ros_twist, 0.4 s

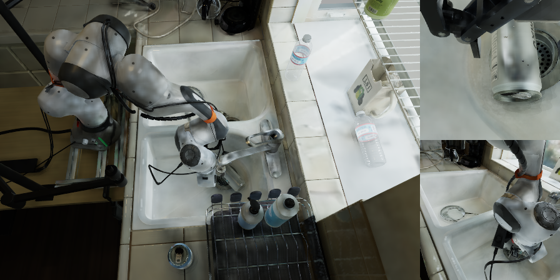R 505 -223 -151, 35 19 -92, -75 -53 -40, 87. Camera 418 -627 931, 4 45 -89, 100 -9 0

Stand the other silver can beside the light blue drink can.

twist: {linear: {x: 0.004, y: 0.001, z: -0.010}, angular: {x: 0.00, y: 0.00, z: 0.00}}
gripper: {position: 0.088}
